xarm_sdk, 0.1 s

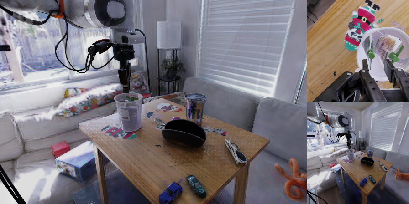R 539 113 186, 0 0 -100, 72 70 0, 33. Camera 125 -460 415, 64 66 -38, 71 -70 -2
arm.set_servo_cartesian([539.4, 113.0, 186.0, 179.9, -0.2, 134.1])
arm.set_gripper_position(312)

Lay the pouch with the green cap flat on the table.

arm.set_servo_cartesian([542.4, 114.4, 176.5, 179.9, -0.2, 144.9])
arm.set_gripper_position(321)
